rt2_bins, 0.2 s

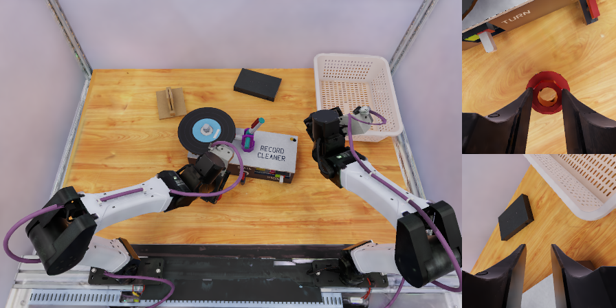R 396 -226 197, 89 -28 -35, -45 -56 -70, 27. L 228 72 79, 55 -33 -77, -52 -85 0, 32. Camera -171 17 974, 50 1 -87, 1 -100 0

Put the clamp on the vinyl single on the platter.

0 128 128 128 128 128 128 172 133 129 152 129 130 139 255
